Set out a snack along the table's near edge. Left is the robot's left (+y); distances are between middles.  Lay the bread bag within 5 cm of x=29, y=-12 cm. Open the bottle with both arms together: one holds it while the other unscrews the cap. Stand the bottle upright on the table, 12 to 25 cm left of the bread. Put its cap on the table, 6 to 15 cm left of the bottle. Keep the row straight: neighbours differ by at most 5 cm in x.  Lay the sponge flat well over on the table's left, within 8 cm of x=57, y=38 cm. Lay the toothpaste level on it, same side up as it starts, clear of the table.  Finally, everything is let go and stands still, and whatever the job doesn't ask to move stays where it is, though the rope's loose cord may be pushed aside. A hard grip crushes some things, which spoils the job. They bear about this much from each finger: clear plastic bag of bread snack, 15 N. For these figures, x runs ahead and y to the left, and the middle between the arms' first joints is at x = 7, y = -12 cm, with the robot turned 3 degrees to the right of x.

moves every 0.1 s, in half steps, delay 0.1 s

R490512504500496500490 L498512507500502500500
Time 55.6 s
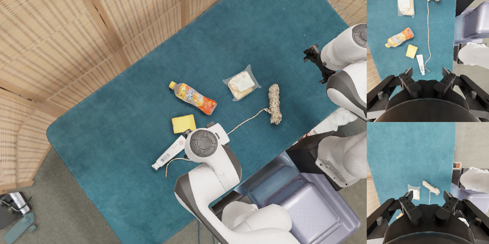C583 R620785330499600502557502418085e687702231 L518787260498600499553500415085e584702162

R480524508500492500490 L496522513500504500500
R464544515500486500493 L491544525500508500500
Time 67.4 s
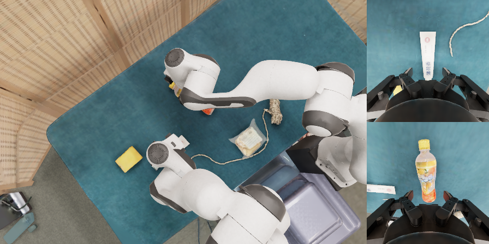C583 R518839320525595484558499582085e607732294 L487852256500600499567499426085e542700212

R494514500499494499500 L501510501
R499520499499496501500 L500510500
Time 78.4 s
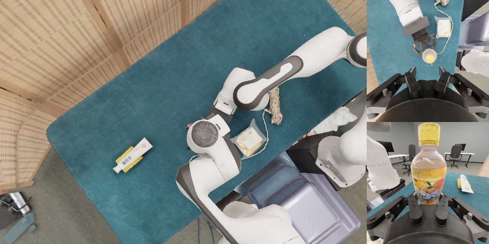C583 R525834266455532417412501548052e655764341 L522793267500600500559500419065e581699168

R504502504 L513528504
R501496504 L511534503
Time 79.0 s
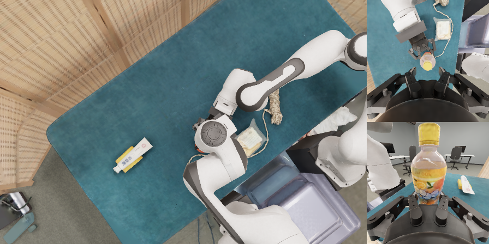C583 R525835267454530416412500548052e658771342 L526800268500600500559500419065e581699168

L501512504
L501516504
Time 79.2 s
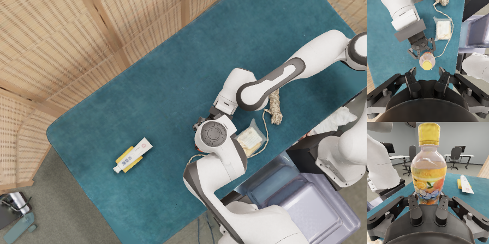C583 R525835267455531416412500548052e658771342 L526800268500600500559500419065e581699168

L501518504
Re507518502 L501514501
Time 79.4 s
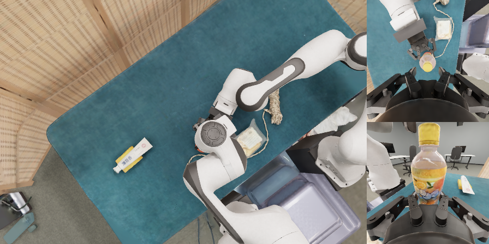C583 R525835266455531416412500548052e658771342 L526802268500600500559500419065e580699169

Re507516502 L501506501
hold
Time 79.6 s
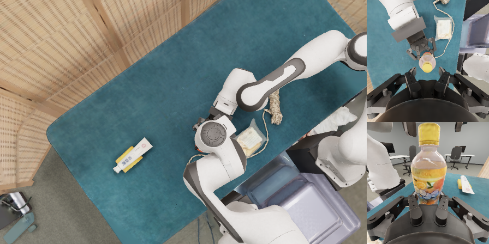C583 R525835266455531416412500548052e658772342 L526803268500600500559500419065e580699169

L501498504
hold
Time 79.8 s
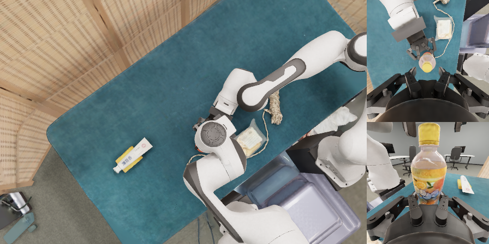C583 R525835267454531416412500548052e658773342 L526803268500600500559500419065e580699169

hold
hold
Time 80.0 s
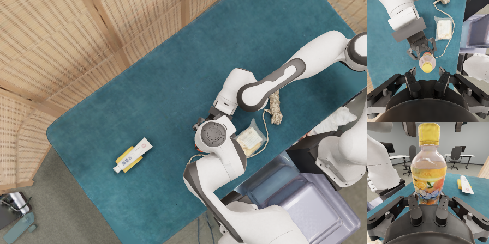C583 R525835266455531416412500548052e658772342 L526803268500600500559500419065e580699169

hold
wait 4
L504502504500500500460
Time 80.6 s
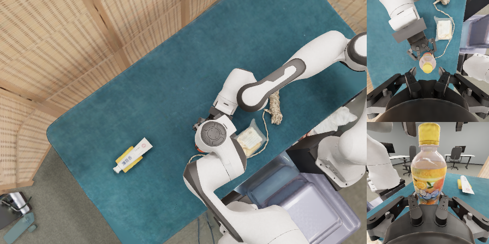C583 R525835266455531416412500548052e658772342 L526803268500600500559500420065e580699169

L510502507500500500460
L508502506500500500460
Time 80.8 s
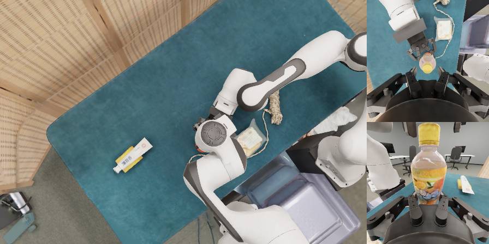C583 R525835266455531416412500548052e658772342 L527803269500600500559500420057e580699169

L503500503500500500460
L499500501500500500460
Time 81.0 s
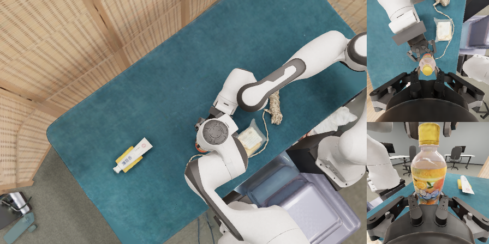C583 R525835266455531416412500548052e658772342 L528803269500600500559500420038e580698170

L500500500500500500466
L499500499500500500472
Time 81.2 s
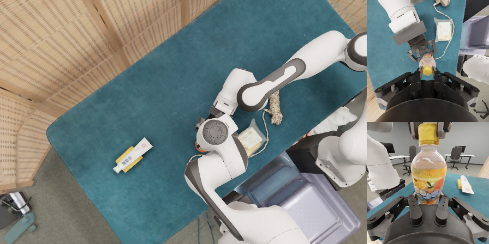C583 R525835267455531416412500548052e658772342 L528803269500600500559500420028e580698170

L499500499500500500472
L499500499500500500472
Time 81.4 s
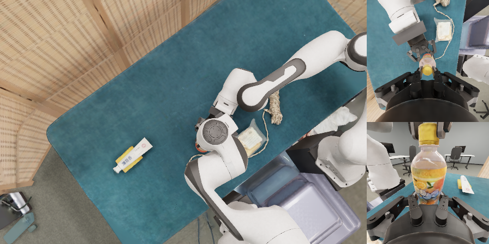C583 R525835267455531416412500548052e659772342 L528803269500600500559500420028e580698170

L499500499500464500490
L499498499500428500490
L500498500499416501490
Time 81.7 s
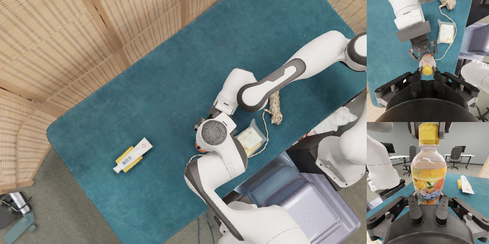C583 R525835266455531416412500548052e658773342 L528803269501600500573500432028e581698170

L500496500499416501490
L501496499499418501490
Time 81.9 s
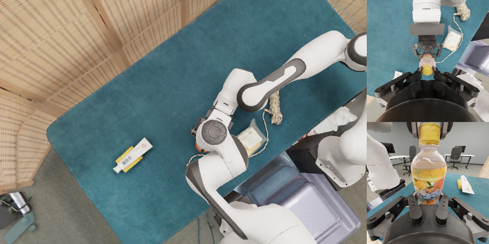C583 R525835266455531416412500548052e658773342 L528803270501600500594499466028e584699172

L501496499499418501490
L501496499501416501490
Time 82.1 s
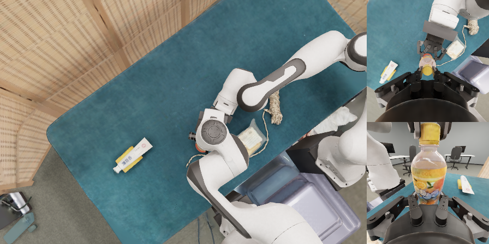C583 R525835266455531416412500548052e658773342 L527803269500600500600500496028e587699174

L503496500500416500490
L503496500499418501490
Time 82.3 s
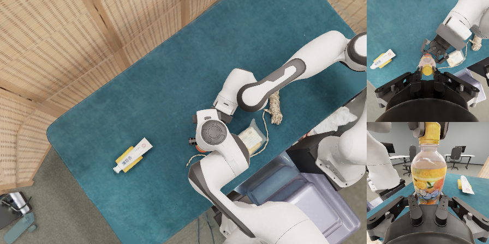C583 R525835266455531416412500548052e658773342 L527803269501600500598499520028e589700175

L503496500499418501490
L503496500499416501490
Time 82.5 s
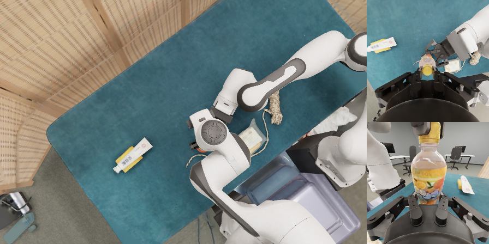C583 R525835266455531416412500548052e659773342 L527803269500600500587500549028e592700176

L501498499500418500490
L503498497500418500490
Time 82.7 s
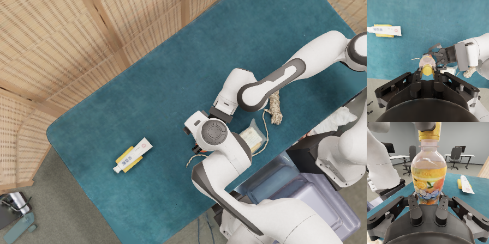C583 R525835266455531416412500548052e659773342 L527802270500600500562500579028e596702178

L501500499500416500490
L504494499499452501490
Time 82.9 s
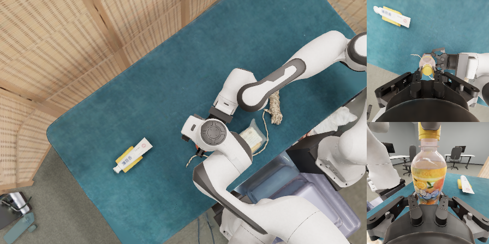C583 R525835267455531416412500548052e659773342 L527802269501600501542499591028e598702179

L503488500499490501490
L503488500
